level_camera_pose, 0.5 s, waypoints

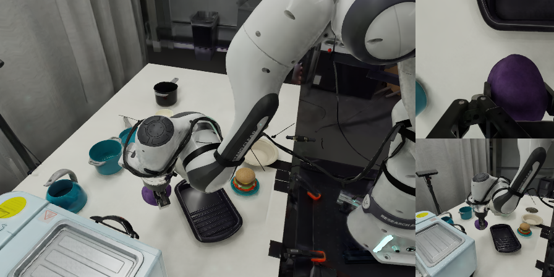R -150 652 503, -15 94 30, 41 33 -85, 59. Camera 751, 0 65 76, 100 0 0
R463663376485594530541533415059

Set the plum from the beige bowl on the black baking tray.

R459676373484595528549532419019
